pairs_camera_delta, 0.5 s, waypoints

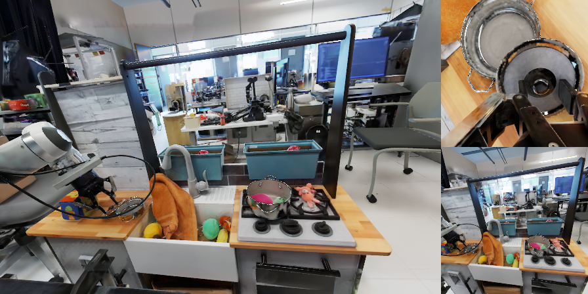R -405 218 652, 52 81 25, -64 57 -52, 42. Camera 423, -11 -93 -35

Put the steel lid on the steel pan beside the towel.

position x=+1 y=-2 z=-1 rotation rx=+0.2 ry=+0.6 rz=+0.2 grip=-1
